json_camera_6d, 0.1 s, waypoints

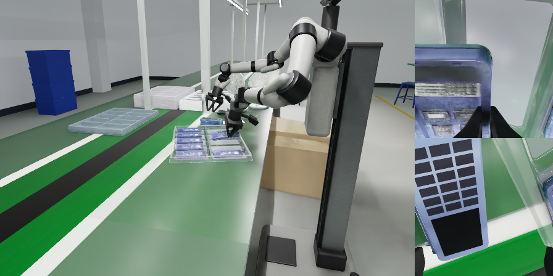R 22 -165 1663, -33 93 14, -40 -1 -92, 78. L 102 -15 1306, -18 82 55, 10 57 -82, 5. Camera 477, 0 -95 -32
{"right": {"position": [0.022, -0.165, 1.663], "rotation": [0.857, 0.355, -0.372, -0.396, -0.006, -0.918], "gripper": 0.078}, "left": {"position": [0.102, -0.015, 1.306], "rotation": [0.979, 0.096, 0.183, 0.097, 0.567, -0.818], "gripper": 0.005}}

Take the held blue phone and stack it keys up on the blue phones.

{"right": {"position": [0.063, -0.181, 1.608], "rotation": [0.817, 0.206, -0.539, -0.426, -0.415, -0.804], "gripper": 0.079}, "left": {"position": [0.111, -0.063, 1.347], "rotation": [0.981, -0.112, 0.158, 0.180, 0.827, -0.532], "gripper": 0.000}}
